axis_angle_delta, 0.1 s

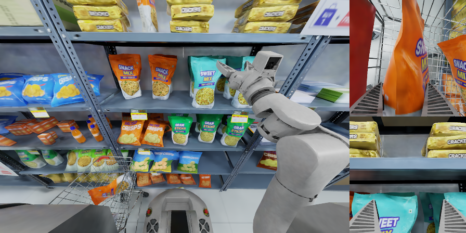R 393 -237 259, 96 -2 29, -1 -100 0, 119. L 13 531 -580, 19 11 -98, 98 6 20, 78. Base. Camera -110 23 299, 84 0 -54, 0 -100 0

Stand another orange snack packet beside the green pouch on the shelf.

right position: 0.0 0.0 0.0; rotation: 0.21 -0.96 0.19 0.1; gripper: 12.0
left position: 0.4 -0.3 4.8; rotation: 0.37 -0.36 -0.86 1.3; gripper: 6.8
